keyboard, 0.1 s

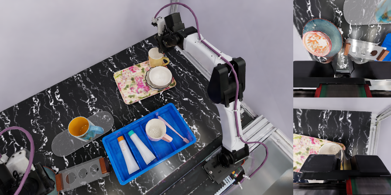R 74 656 583, -40 74 55, 81 0 59, 7. L -352 630 -45, -22 92 31, 86 3 51, 37. Camera 757, 0 91 42, 100 0 0

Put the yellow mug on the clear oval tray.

R> r1 x7 L> d1 w1 e1 x1
